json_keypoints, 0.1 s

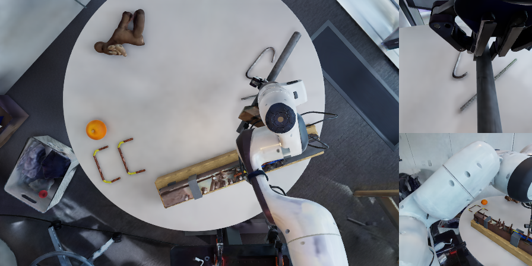R 796 12 106, 26 -12 -96, -44 -90 -1, 28. Camera 757 231 1100, -13 1 -99, 1 -100 -1
{"arm": {"points": [764.3, 27.2, 221.0, 806.4, 33.7, 106.4, 785.4, -9.0, 106.1]}}

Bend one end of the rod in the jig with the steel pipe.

{"arm": {"points": [740.6, 25.5, 209.8, 774.3, 11.3, 95.0, 761.5, -4.6, 95.1]}}
